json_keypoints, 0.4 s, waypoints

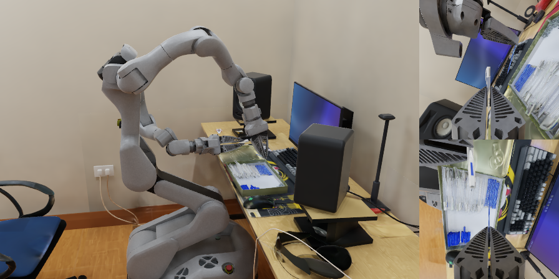R 582 -115 123, 28 -19 -94, 95 17 25, 1. L 511 45 133, 99 15 -3, 4 -44 -90, 8. Camera 90 -1757 823, 14 93 -34, 99 -14 0
{"right": {"points": [549.0, -92.2, 236.6, 572.1, -116.3, 120.9, 592.1, -112.8, 126.0]}, "left": {"points": [391.9, 26.7, 136.3, 511.1, 38.6, 120.8, 509.9, 50.7, 145.6]}}

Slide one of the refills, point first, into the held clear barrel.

{"right": {"points": [501.3, -78.5, 314.5, 540.5, -124.0, 210.1, 558.6, -117.8, 216.2]}, "left": {"points": [391.9, 26.7, 136.3, 510.9, 40.3, 124.1, 510.1, 49.0, 142.1]}}
